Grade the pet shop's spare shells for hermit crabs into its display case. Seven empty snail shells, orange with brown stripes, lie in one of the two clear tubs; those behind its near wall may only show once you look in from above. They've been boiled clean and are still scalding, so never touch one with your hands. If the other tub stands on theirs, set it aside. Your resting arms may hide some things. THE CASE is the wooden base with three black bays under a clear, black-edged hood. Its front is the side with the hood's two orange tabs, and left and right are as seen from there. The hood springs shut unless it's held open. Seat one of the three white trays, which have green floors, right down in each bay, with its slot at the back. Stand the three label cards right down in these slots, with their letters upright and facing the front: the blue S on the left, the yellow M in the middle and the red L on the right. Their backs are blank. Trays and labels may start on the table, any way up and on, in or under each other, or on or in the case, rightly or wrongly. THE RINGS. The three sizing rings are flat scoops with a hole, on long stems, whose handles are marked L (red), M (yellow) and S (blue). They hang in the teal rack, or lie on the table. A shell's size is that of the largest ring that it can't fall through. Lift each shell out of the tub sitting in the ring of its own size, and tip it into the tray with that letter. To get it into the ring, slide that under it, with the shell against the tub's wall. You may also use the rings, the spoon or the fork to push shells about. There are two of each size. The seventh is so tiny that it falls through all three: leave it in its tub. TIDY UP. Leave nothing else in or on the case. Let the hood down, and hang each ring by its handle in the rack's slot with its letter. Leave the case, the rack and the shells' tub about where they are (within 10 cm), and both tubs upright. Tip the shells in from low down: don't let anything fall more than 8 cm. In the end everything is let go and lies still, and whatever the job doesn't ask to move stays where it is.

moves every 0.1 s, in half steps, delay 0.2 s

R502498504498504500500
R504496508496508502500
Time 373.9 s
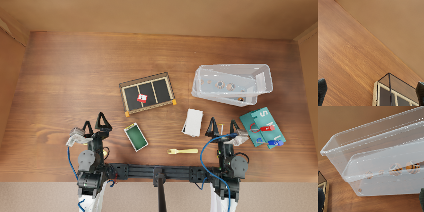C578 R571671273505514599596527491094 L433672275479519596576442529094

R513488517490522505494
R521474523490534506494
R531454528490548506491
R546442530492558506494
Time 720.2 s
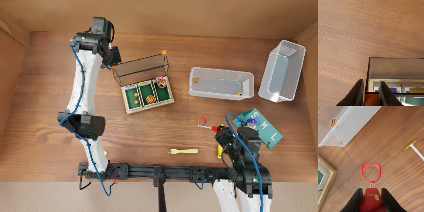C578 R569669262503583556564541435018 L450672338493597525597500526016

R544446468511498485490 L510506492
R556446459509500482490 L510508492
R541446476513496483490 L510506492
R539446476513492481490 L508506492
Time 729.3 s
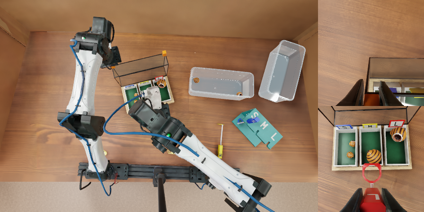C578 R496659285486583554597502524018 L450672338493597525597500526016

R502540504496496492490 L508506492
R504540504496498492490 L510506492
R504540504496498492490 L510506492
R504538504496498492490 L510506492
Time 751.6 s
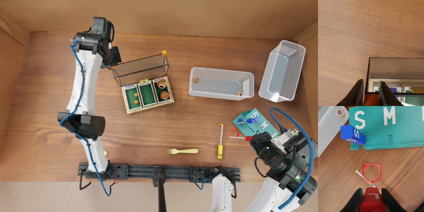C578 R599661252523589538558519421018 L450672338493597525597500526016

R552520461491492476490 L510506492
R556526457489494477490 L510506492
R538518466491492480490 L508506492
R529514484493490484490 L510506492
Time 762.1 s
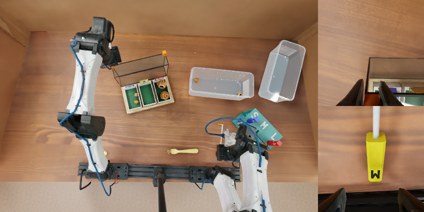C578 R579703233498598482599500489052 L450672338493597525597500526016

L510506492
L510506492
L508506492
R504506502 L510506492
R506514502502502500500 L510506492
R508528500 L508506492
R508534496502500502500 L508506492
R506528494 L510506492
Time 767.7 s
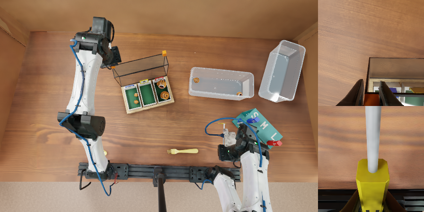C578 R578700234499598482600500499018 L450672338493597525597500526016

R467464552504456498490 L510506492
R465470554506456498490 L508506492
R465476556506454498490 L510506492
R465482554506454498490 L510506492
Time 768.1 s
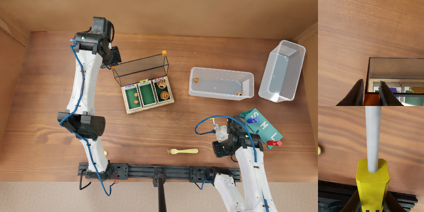C578 R573696240503598482598501522018 L450672338493597525597500526016

R465484556506452500490 L508506492
R465486558506452500490 L510506492
R465486564508450500490 L510506492
R463486562508448498490 L508506492
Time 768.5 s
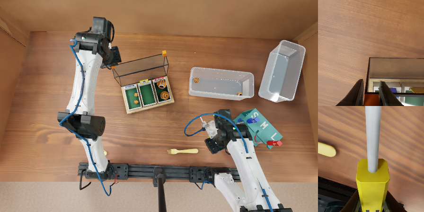C578 R566695247508598482587502549018 L450672338493597525597500526016

R463486562508448498490 L510506492
R461486562508448500490 L510506492
R461486564508448500490 L508506492
R459488562508446500490 L508506492
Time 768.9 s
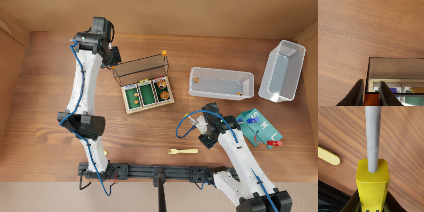C578 R560695253512598484574502568018 L450672338493597525597500526016

R459490562508446500490 L510506492
R459496562506444500490 L510506492
R459502562506444502490 L510506492
R457512562506444502490 L510506492
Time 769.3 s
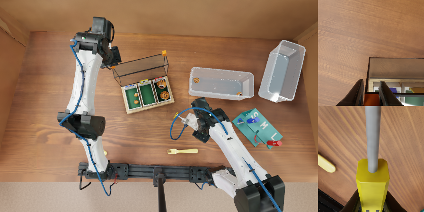C578 R554695260515598487553503585018 L450672338493597525597500526016

R457520560506444500490 L510506492
R461530554506450500490 L510506492
R466534546504456500490 L508506492
R478520533504470500490 L508506492
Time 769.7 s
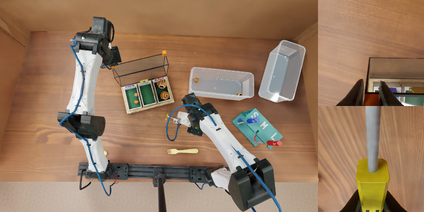C578 R548700268517598492528503596018 L450672338493597525597500526016

R485520523504480500490 L510506492
R489522521506488500490 L510506492
R493530512504492498490 L508506492
R496532502500492496490 L508506492
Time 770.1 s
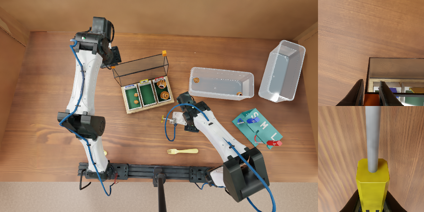C578 R545705272517599496514502599018 L450672338493597525597500526016

R498522500498494498490 L510506492
R498516500 L510506492
R498516502 L508506492
R498520500 L508506492
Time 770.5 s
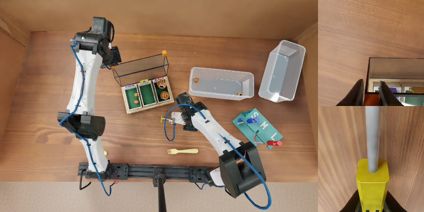C578 R545710273517598497512501599018 L450672338493597525597500526016

R498520500 L510506492
R498520500 L510506492
R498516500 L510506492
R500510500 L510506492
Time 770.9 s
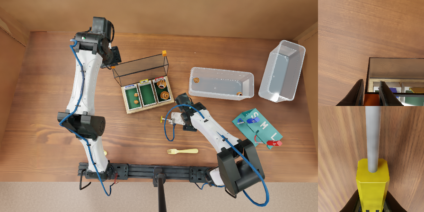C578 R545712273517598497511501599018 L450672338493597525597500526016

R498504500 L510506492
L508506492
L508506492
L510506492
L510506492
L510506492
L510506492
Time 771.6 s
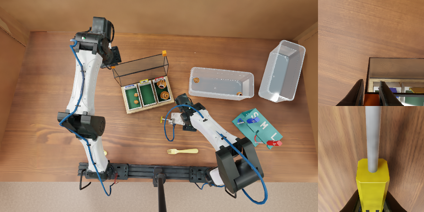C578 R545714273517598497511501599018 L450672338493597525597500526016

L510506492
L508506492
L510506492
L510506492
L508506492
R500502500500500498524 L510506492
R502502500500500498524 L510506492
R502498500502500500516 L508506492
R502494504 L508506492
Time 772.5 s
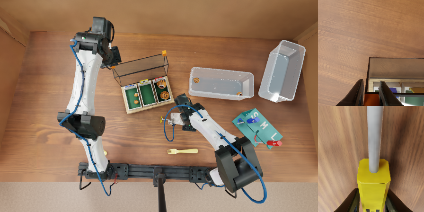C578 R544715273518598496510502599040 L450672338493597525597500526016

R500494502 L510506492
R500494502 L510506492
R497478512506502502500 L508506492
R491460524508502504500 L510506492
R491434522508500504500 L510506492
R493414518508500504500 L510506492
R497406510506502504500 L510506492
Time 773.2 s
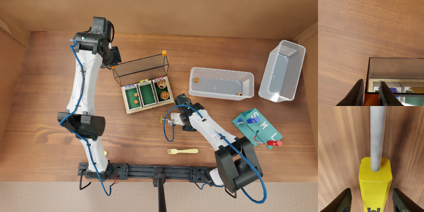C578 R544713273518598496510502599040 L450672338493597525597500526016

R498406506504502502500 L510506492
R497436510508524502500 L510506492
R493462514516546501500 L510506492
R495480512520586501500 L508506492
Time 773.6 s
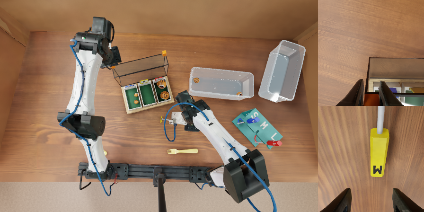C578 R545700272519598495511503599040 L450672338493597525597500526016

R497482510524614499500 L508506492
R495482510528634499500 L508506492
R495482510530644498500 L510506492
R495484510532650498500 L510506492
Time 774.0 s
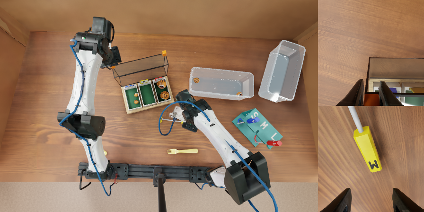C578 R545699272519598496546495589040 L450672338493597525597500526016

R495484510532652498500 L510506492
R495484510532652498500 L510506492
R495484512532652498500 L510506492
R495484512532654498500 L508506492
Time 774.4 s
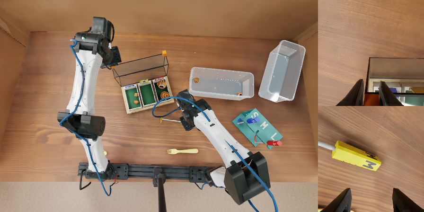C578 R545699272519598495591484537040 L450672338493597525597500526016

R495482512532654498500 L510506492
R495482512532654498500 L510506492
R495484512532654498500 L510506492
R495484512530636498500 L510506492
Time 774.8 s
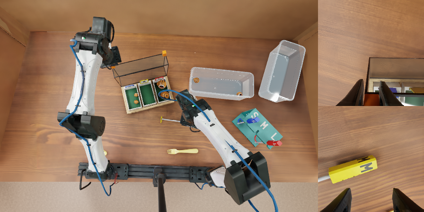C578 R544699272519598495588481457040 L450672338493597525597500526016

R495482512526618499500 L510506492
R495484512518582503500 L510506492
R495484512512554507500 L508506492
R495484512509540520500 L510506492
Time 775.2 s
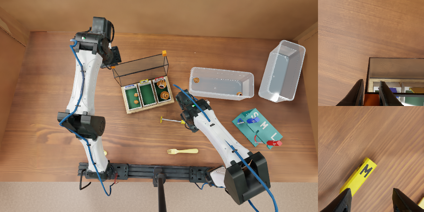C578 R544699272519598495550486414040 L450672338493597525597500526016

R493486512507536528500 L510506492
R492488508504538536505 L510506492
R492494498500536538505 L508506492
R490498495496536542500 L508506492
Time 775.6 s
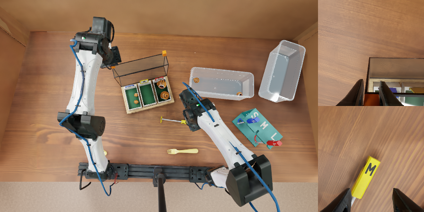C578 R544698274508600496535494406042 L450672338493597525597500526016

R488496497496536542500 L510506492
R486496497498536544500 L510506492
R486496497498534544500 L510506492
R486494497496534544506 L508508492
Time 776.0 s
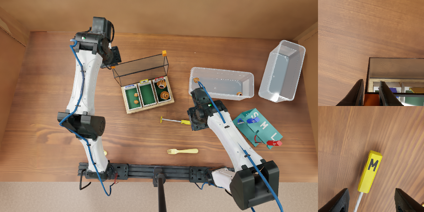C578 R544698274488599496519498402045 L450672338493597525597500526016

R484492497496534544506 L510506492
R484492499496534546505 L510506492
R484492497496534546500 L510506492
R486498499498524534500 L510506492
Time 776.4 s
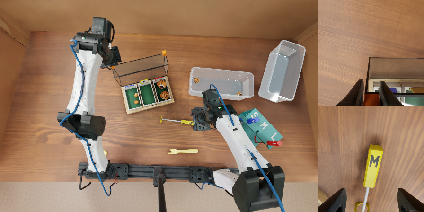C578 R544699274471596499504500400051 L450672338493597525597500526016

R486502497497516522500 L510506492
R488504501499510514500 L510506492
R492506500499508510500 L508506492
R496510500496508508500 L508506492
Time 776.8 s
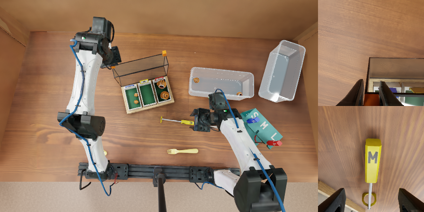C578 R543700274458591502494500400052 L450672338493597525597500526016

R498510500496506508500 L510506492
R498508498496506506500 L510506492
R498506498494506506500 L508506492
R498504498494506504500 L510506492
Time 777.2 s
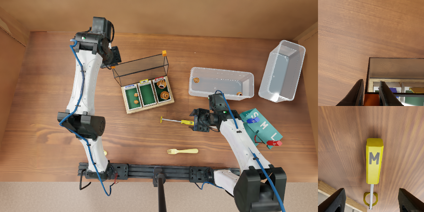C578 R542702274456590504493501400052 L450672338493597525597500526016

R498504498494506504500 L510506492
R500504498494506504500 L508506492
R500504500496504504500 L510506492
L510506492
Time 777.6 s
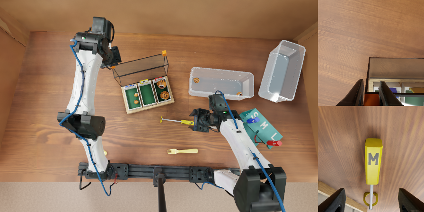C578 R542702274455589504492500400052 L450672338493597525597500526016

L508506492
L508506492
L510506492
L510506492
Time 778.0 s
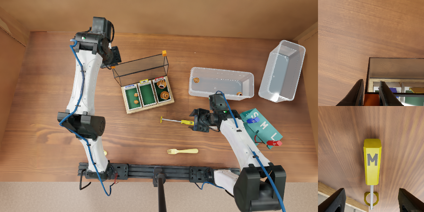C578 R542702274454589503490498401052 L450672338493597525597500526016

L508506492
L508506492
R502508500 L510506492
R504514498 L510506492
R508528496498500498500 L510506492
R510534495 L510506492
R508530498 L510506492
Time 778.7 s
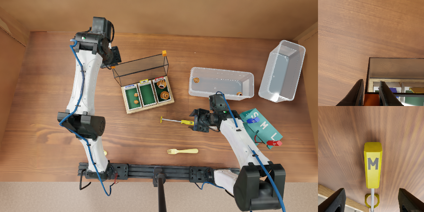C578 R542704274454589504489498401052 L450672338493597525597500526016

R506526498 L508506492
R502522500 L510506492
R502520498 L510506492
R502518496 L510506492
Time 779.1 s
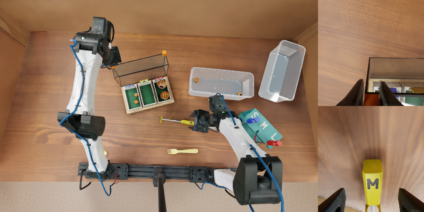C578 R543709274454589503488497401052 L450672338493597525597500526016

R502512498 L510506492
R502512498 L510506492
R502514500 L508506492
R502516500 L508506492
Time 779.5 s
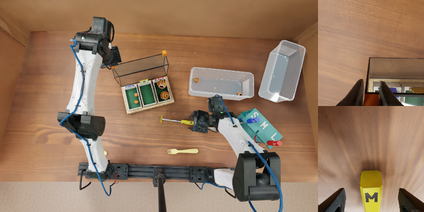C578 R543712273454589503488497401052 L450672338493597525597500526016

R502512498 L510506492
R502506498 L510506492
L510506492
R502502500502496496500 L510506492
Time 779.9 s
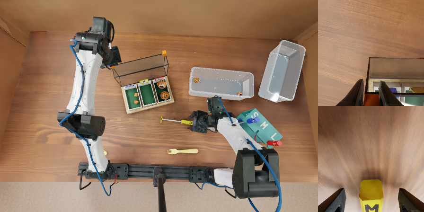C578 R543714273454589503488497401052 L450672338493597525597500526016

R502500502502496496500 L510506492
L508506492
L510506492
L510506492
L510506492
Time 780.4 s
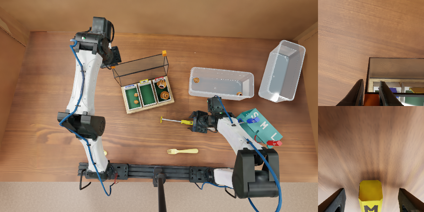C578 R543714273454589503489497401052 L450672338493597525597500526016

L510506492
L510506492
L510506492
L510506492
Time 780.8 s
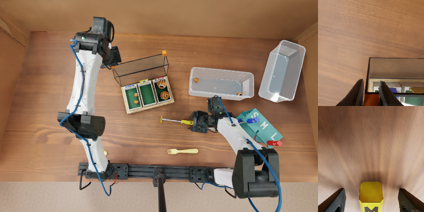C578 R544714273455589503489498401052 L450672338493597525597500526016

L508506492
R498498504502500502460 L510506492
R498498504502500502460 L510506492
R498498502500500500477 L510506492
R500498502500500500491 L508506492
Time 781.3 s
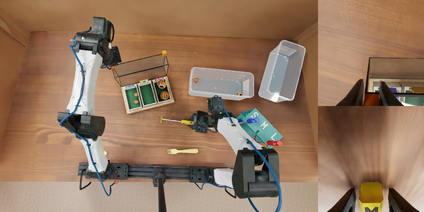C578 R544714273455589503489498401025 L450672338493597525597500526016

R500498502500500500492 L510506492
R500498504502500500492 L510506492
L508506492
L508506492
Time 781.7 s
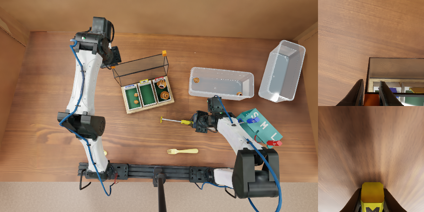C578 R544714273455589503489498401018 L450672338493597525597500526016

L510506492
L510506492
L508506492
L510506492
L510506492
L508506492
L510506492
L510506492
L510506492
L508506492
L510506492
R499482512504500502490 L510506492
R499464524508500502490 L510506492
R499434518506500502490 L508506492
R500412504 L508506492
R508392498508496494490 L508506492
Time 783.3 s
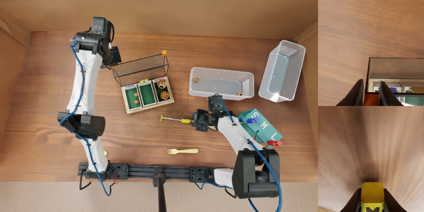C578 R544710275455589503489498401018 L450672338493597525597500526016

R516384495509494488490 L510506492
R530378492513492477490 L510506492
R540376490514488469490 L510506492
R546374492518486465490 L510506492
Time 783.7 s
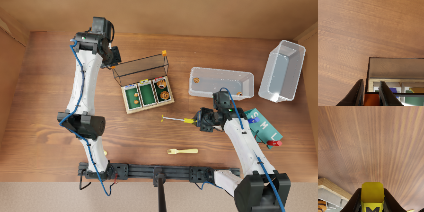C578 R546691272460591502491498400018 L450672338493597525597500526016

R548374496520484461490 L508506492
R550390493520484459490 L508506492
R554408493518482457490 L510506492
R560436489518482453490 L510506492
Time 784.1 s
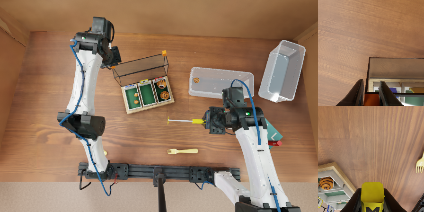C578 R551672270474596505497504400018 L450672338493597525597500526016

R563456487518482451490 L510506492
R567476483517482447490 L510506492
R569486480515482445490 L508506492
R571496478515482445490 L510506492
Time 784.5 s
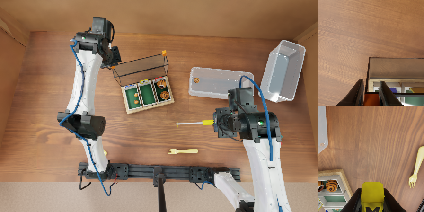C578 R560661268497599514509514401018 L450672338493597525597500526016

R573508474511482443490 L510506492
R575510476511482443490 L508506492
R575508476509482441490 L510506492
R575504476509482441490 L510506492
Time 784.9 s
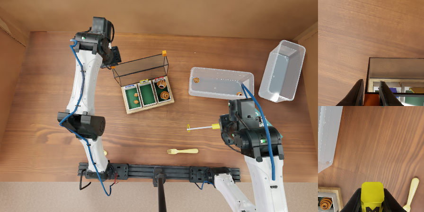C578 R569659265517596523520519404017 L450672338493597525597500526016

R573504476509482441490 L510506492
R573504476509484441490 L510506492
R573504474509484439490 L510506492
R573502474507484440490 L508506492
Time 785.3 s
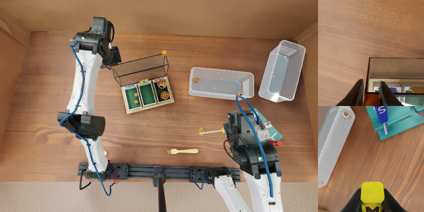C578 R579659262540584535535521409017 L450672338493597525597500526016

R573502472505484438490 L510506492
R573502472503484438490 L510506492
R574506468501486438490 L510506492
R572506466497486438490 L510506492
